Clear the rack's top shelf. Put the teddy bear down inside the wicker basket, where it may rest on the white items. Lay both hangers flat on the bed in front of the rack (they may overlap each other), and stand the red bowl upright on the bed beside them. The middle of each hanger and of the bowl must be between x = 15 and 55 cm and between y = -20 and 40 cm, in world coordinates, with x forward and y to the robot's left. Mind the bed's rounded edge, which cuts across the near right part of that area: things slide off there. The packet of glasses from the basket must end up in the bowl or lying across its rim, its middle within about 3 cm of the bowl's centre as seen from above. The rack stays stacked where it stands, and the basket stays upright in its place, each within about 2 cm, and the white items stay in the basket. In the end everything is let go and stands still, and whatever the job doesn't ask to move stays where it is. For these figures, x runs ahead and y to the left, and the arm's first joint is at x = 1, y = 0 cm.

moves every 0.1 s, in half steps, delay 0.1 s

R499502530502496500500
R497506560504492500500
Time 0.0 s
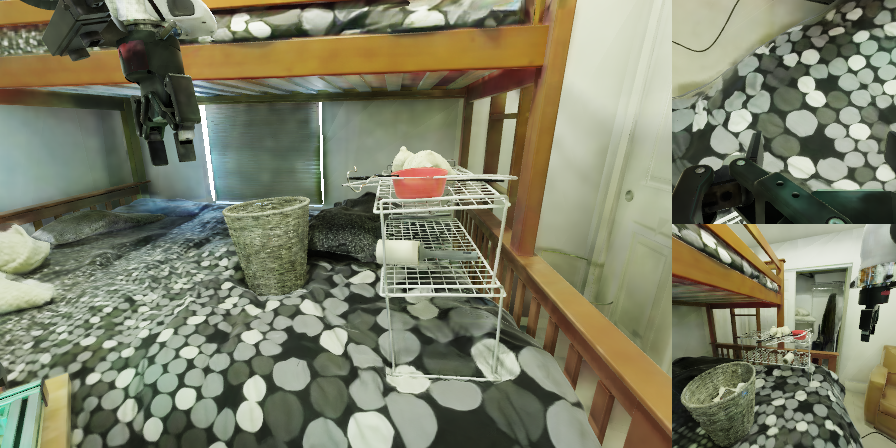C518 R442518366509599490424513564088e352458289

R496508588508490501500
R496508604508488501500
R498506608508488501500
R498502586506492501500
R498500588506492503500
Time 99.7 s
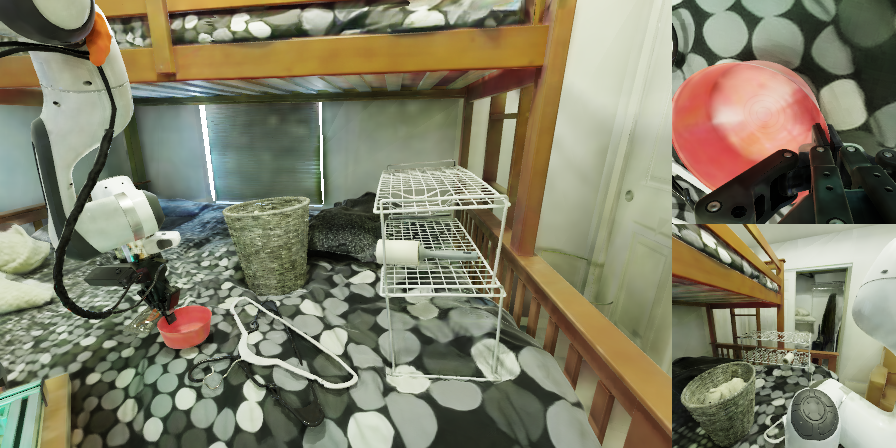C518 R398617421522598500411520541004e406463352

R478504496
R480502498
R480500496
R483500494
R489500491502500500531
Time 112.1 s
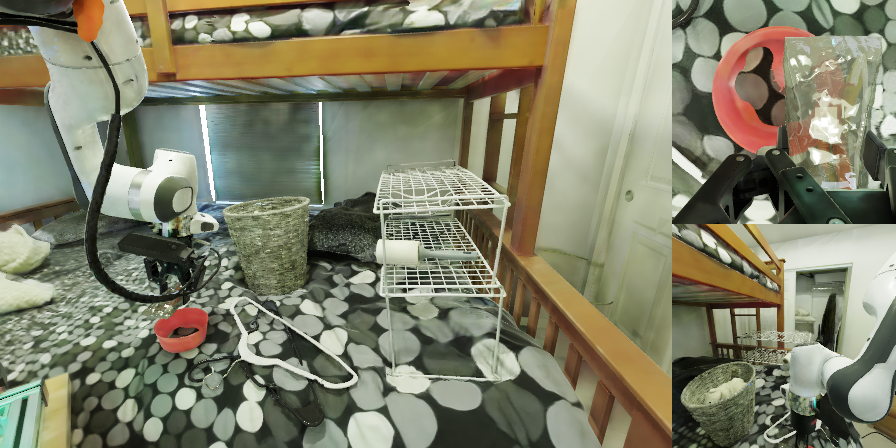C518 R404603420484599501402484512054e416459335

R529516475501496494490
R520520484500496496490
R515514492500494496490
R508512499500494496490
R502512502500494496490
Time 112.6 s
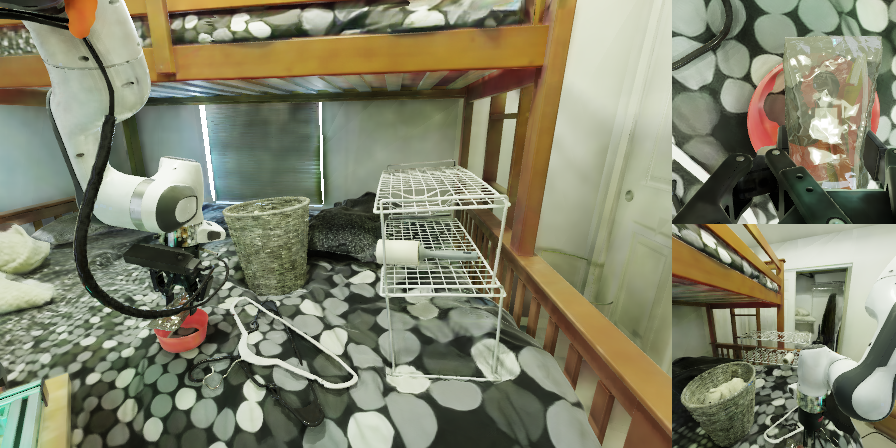C518 R408606416485599500402485513054e417459334

R500514504
R497516506
R499516506
R499516508
R499510508
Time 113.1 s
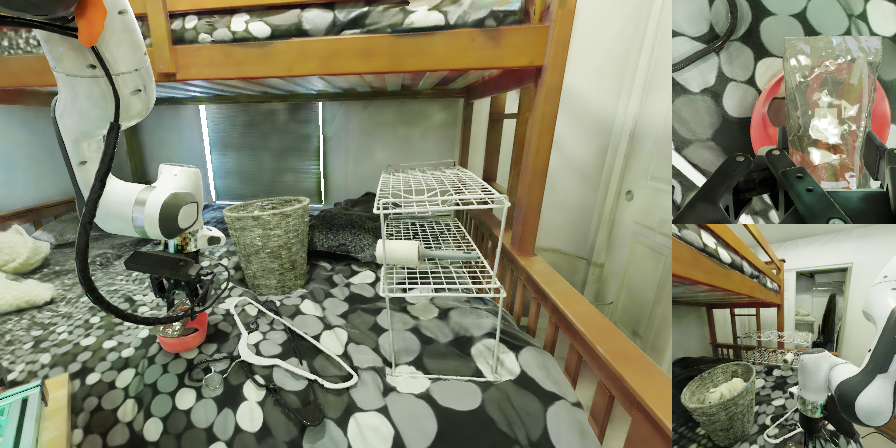C518 R408610415486599500402486511054e418460336

R499504510
R501498510
R501496512
R503494512
R503494512
R503494510
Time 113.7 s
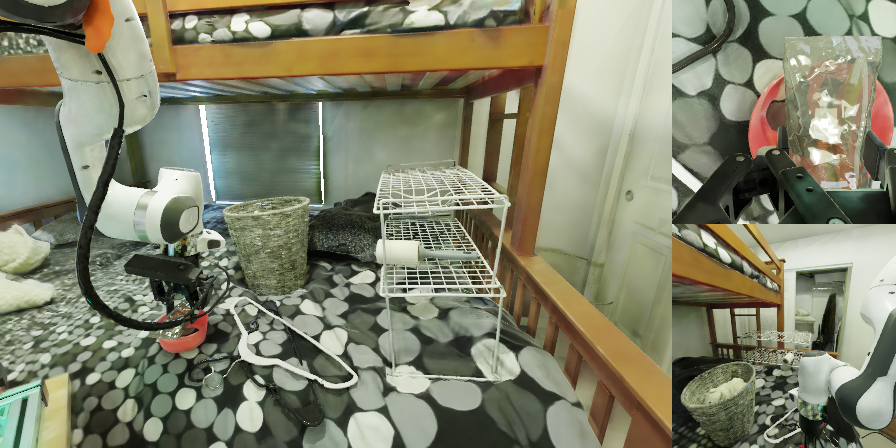C518 R408611415486599500402486510054e419461337

R503496506
R502498500500500500525
R502500498498500500525
R502500496498500500525
R500500496498500500517
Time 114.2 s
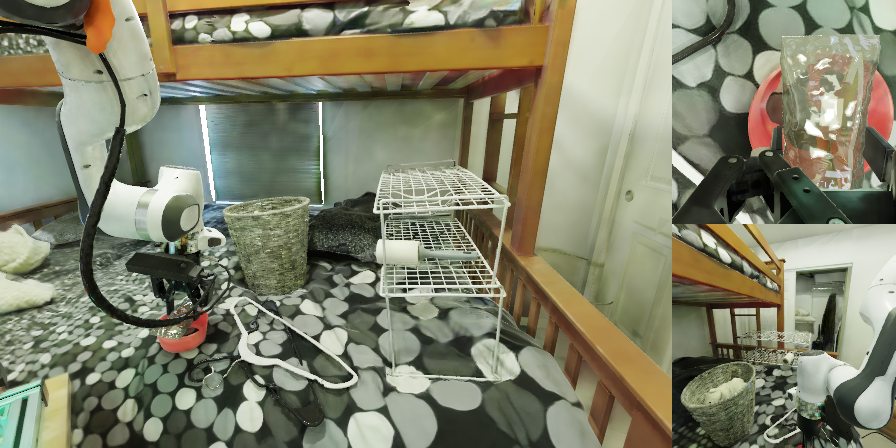C518 R408610417486599501402486510070e419461337

R500500496498500500508
hold
hold
hold
hold
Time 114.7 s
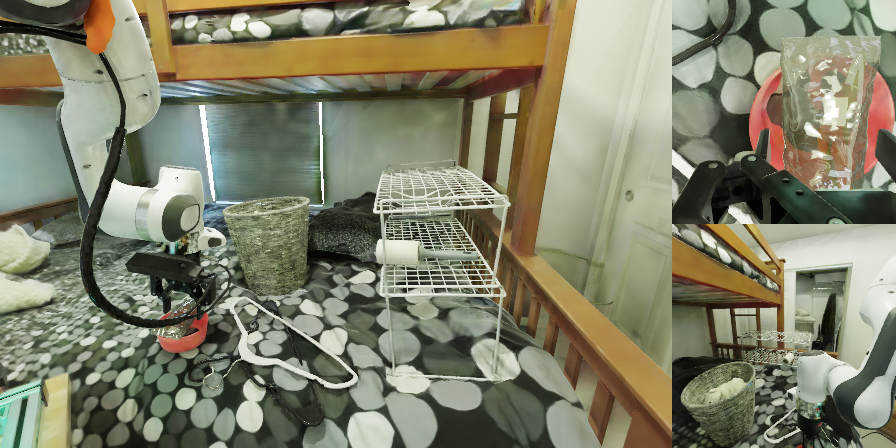C518 R408611416486599500402486510078e419461337

hold
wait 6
R500476500
R500454500
R502418498
R509400495
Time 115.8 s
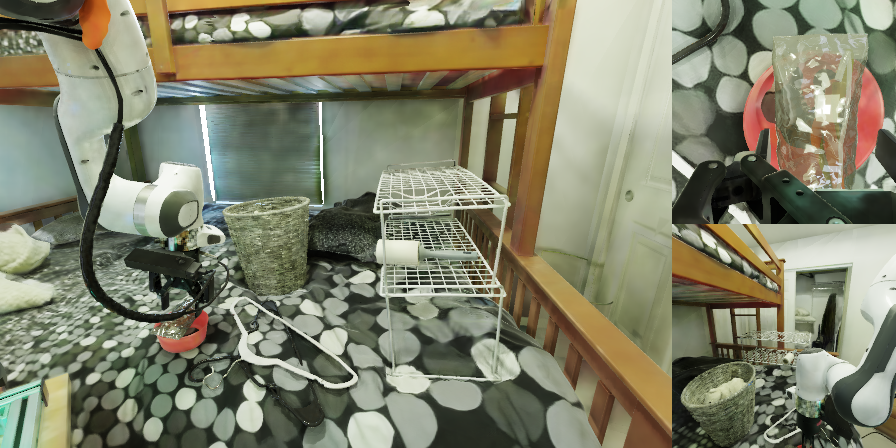C518 R407606418484599500402484512078e415459334

R515418488
R520432482499496494500
R519450478499496494500
R516432482
R515426488
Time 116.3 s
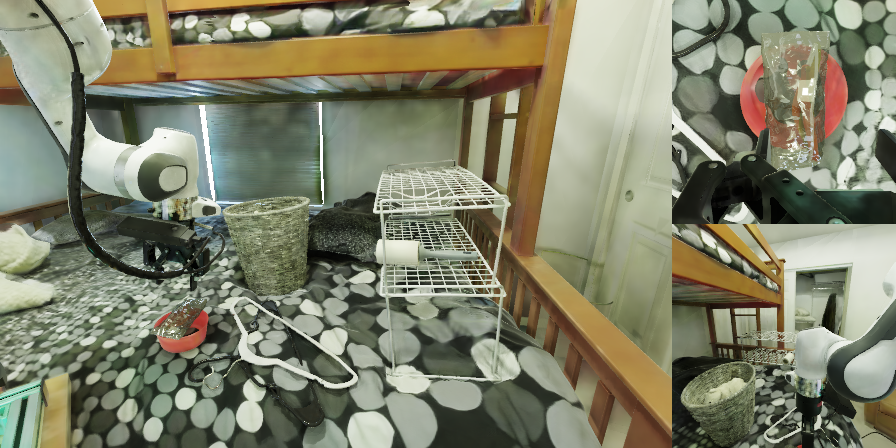C518 R407591417486599499402486511078e406453325

R517418496
R513434506508502501500
R513450510508502503500
R511468509508502501500
R513478510506500501500
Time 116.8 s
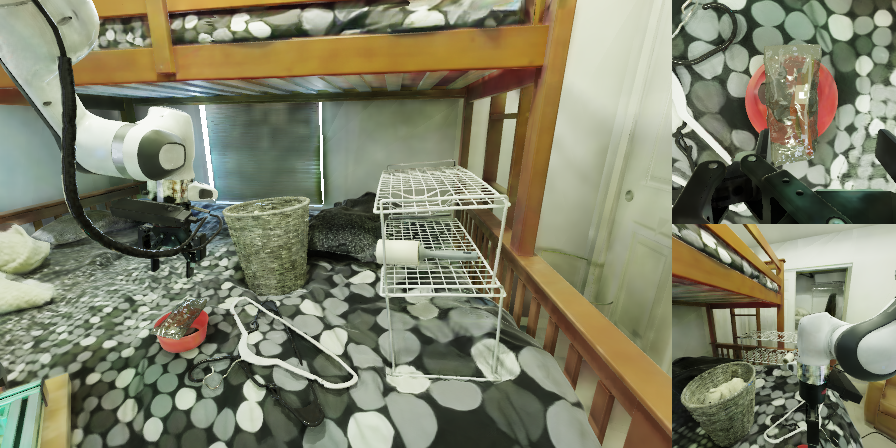C518 R407583415485599498402486511078e408452317

R513482511506500499500
R513484511506500497500
R513486510
R509490507
R506494505
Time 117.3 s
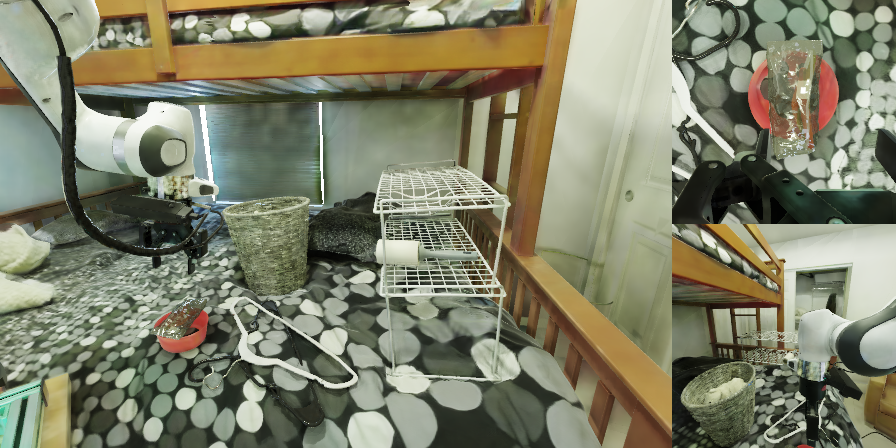C518 R408581416487599500401487511078e409453315

R502498504
hold
hold
hold
hold
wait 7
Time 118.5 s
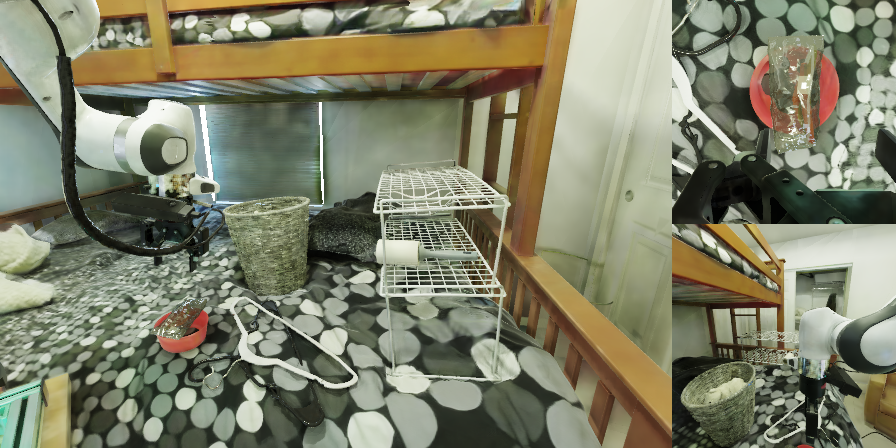C518 R409580416487599501401487511078e410453315

hold
hold
hold
hold
hold
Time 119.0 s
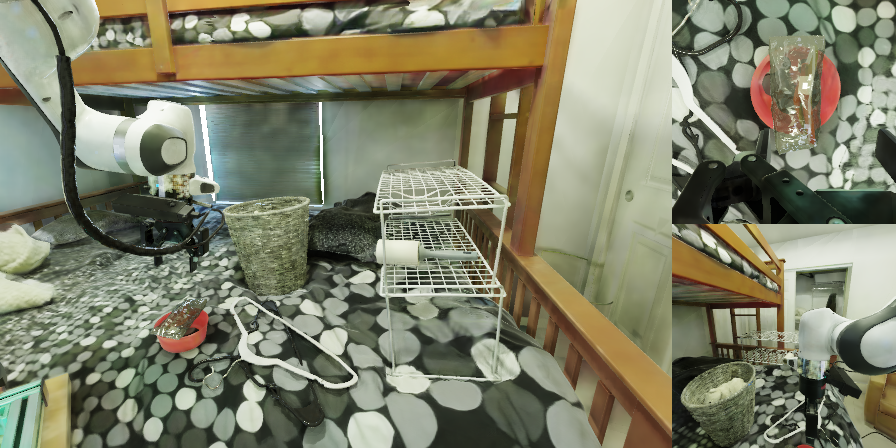C518 R409580416487599501401487511078e409453315

hold
hold
hold
hold
hold
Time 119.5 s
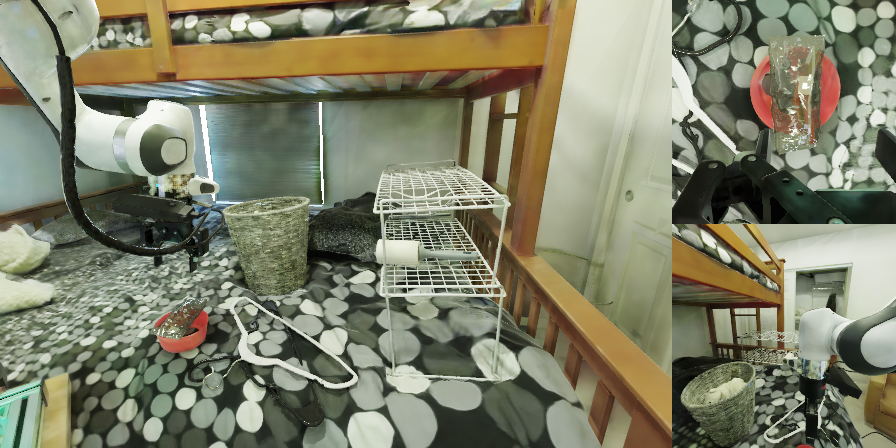C518 R409580416487599501401487511078e409453315

hold
hold
hold
hold
hold
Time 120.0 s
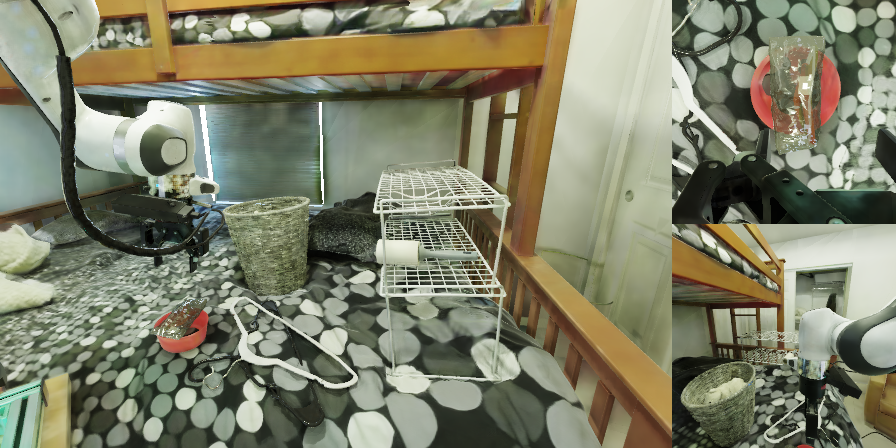C518 R409580416487599501401487511078e409453315

done
